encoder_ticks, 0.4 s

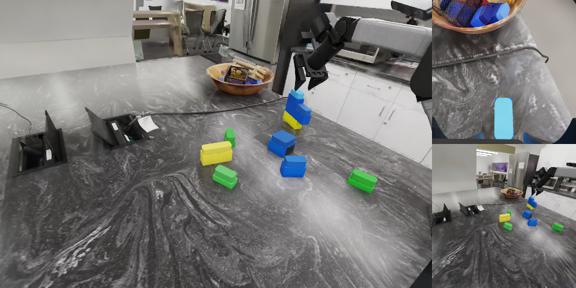R joints -31 129 130 -52 7 9, 465 -293 158, 47 -42 -77, -67 -74 0, 54. Camera 298 563 454, 43 -69 -58, -83 -56 5
1698,3518,3526,1457,2127,2149,54

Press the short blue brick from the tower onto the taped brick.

1693,3547,3523,1497,2119,2135,53
